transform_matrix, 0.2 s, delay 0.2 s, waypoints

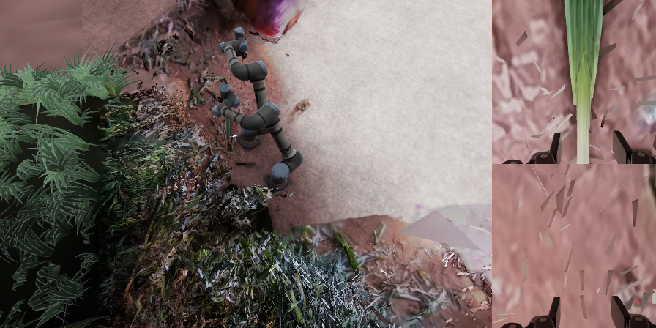R -351 -933 152, 0 1 -100, 84 -54 0, 51. L -19 -603 115, -14 -23 -96, 87 -50 -1, 51. Camera 555 643 1993, -20 -33 -92, -85 52 0
right matrix: 0.541 0.841 0.002 -0.351 0.841 -0.541 0.008 -0.933 0.008 -0.002 -1.000 0.152; gripper: 0.051
left matrix: 0.477 0.868 -0.138 -0.019 0.837 -0.496 -0.231 -0.603 -0.269 -0.006 -0.963 0.115; gripper: 0.051

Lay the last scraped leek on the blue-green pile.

right matrix: 0.538 0.843 0.007 -0.351 0.843 -0.538 0.008 -0.933 0.011 0.002 -1.000 0.152
left matrix: 0.477 0.868 -0.139 -0.026 0.837 -0.496 -0.231 -0.617 -0.270 -0.006 -0.963 0.055
